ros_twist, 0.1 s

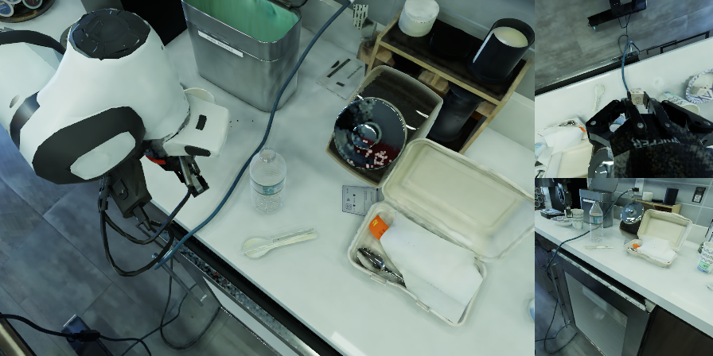R 530 -59 150, 7 1 -100, 26 97 2, 30. Camera 390 -359 752, 34 31 -89, 66 -75 -1

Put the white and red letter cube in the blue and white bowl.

twist: {linear: {x: 0.007, y: 0.130, z: 0.004}, angular: {x: -0.02, y: 0.00, z: -0.05}}
gripper: {position: 0.000}
